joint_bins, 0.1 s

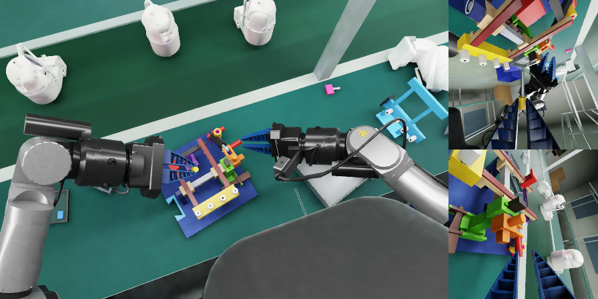R joints -6 -48 19 -95 66 -40 -62, 392 -125 134, 45 80 -38, 52 11 85, 19. L joints -38 41 -20 -96 100 84 -10, 336 31 244, -17 -78 -60, 91 -36 21, 10. Camera 144 23 878, 31 -11 -94, -33 -95 0

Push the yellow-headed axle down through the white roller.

128 128 128 128 128 128 128 48 146 121 130 122 129 119 127 0
